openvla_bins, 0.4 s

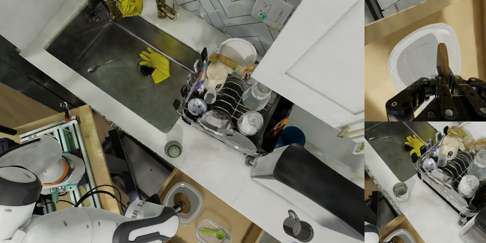R -15 366 985, 44 -11 89, 70 -58 -42, 11. Camera 1171, 0 -23 -97

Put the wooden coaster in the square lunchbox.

128 129 138 128 129 128 1
